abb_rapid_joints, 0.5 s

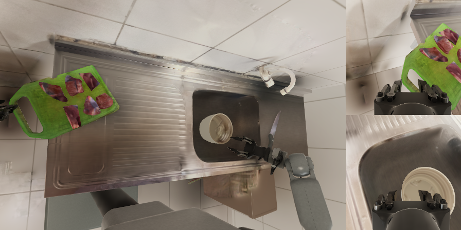R joints 20 -27 -71 98 26 7 -64, 258 -529 183, 27 35 -90, 91 -39 12, 53. L joints 83 22 -12 -105 -100 19 19, 386 364 174, 34 -42 -84, -33 -89 31, 39. Camera 286 223 903, 12 -49 -86, 0 -87 50
T_ROB_R: MoveAbsJ [19.6,-27.5,-71.5,97.6,25.9,6.9,-63.9], vmax, fine, tool0;
T_ROB_R: g_MoveTo 52.7;
T_ROB_L: MoveAbsJ [83.4,21.8,-11.8,-105.5,-100.3,19.1,18.9], vmax, fine, tool0;
T_ROB_L: g_MoveTo 39.3;

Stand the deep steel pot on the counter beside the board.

T_ROB_R: MoveAbsJ [18.8,-25.4,-72.2,96.3,23.4,8.5,-64.0], vmax, fine, tool0;
T_ROB_R: g_MoveTo 51.8;
T_ROB_L: MoveAbsJ [72.8,17.3,20.4,-104.0,-124.5,2.8,39.1], vmax, fine, tool0;
T_ROB_L: g_MoveTo 37.9;
